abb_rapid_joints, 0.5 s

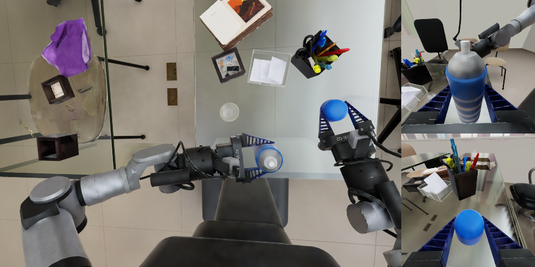R joints 33 -37 16 -113 -38 -3 -106, 284 -256 43, 88 25 -40, 27 -96 0, 62. L joints -24 49 -77 -107 6 -20 74, 164 -81 116, 9 -99 -11, -100 -9 -1, 65. Camera 306 -1 757, -13 17 -98, -3 -99 -16
T_ROB_R: MoveAbsJ [33.1,-37.1,16.5,-113.0,-37.7,-3.3,-105.8], vmax, fine, tool0;
T_ROB_R: g_MoveTo 61.9;
T_ROB_L: MoveAbsJ [-24.2,48.9,-77.5,-106.7,6.0,-19.8,73.6], vmax, fine, tool0;
T_ROB_L: g_MoveTo 64.9;

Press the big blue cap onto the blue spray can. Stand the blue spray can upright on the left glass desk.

T_ROB_R: MoveAbsJ [30.3,-53.0,18.6,-129.0,-37.7,-6.0,-102.7], vmax, fine, tool0;
T_ROB_R: g_MoveTo 20.8;
T_ROB_L: MoveAbsJ [-27.0,51.9,-63.9,-109.1,10.7,-21.3,71.5], vmax, fine, tool0;
T_ROB_L: g_MoveTo 23.9;
